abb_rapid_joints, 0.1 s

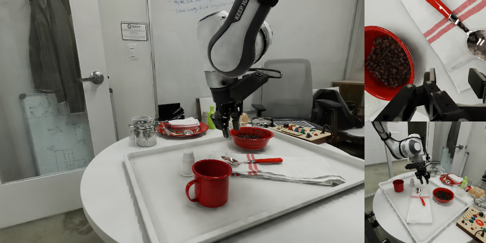R joints 32 31 -23 -116 -12 145 10, 603 51 109, 7 -31 -95, -20 93 -31, 45. Camera 129 483 311, 85 -46 -26, -48 -88 -3
MoveAbsJ [31.8,31.1,-23.0,-116.2,-11.6,144.8,9.8], vmax, fine, tool0;
g_MoveTo 44.6;

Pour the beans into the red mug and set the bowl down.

MoveAbsJ [35.1,35.0,-27.2,-111.7,-16.1,141.6,14.8], vmax, fine, tool0;
g_MoveTo 44.7;
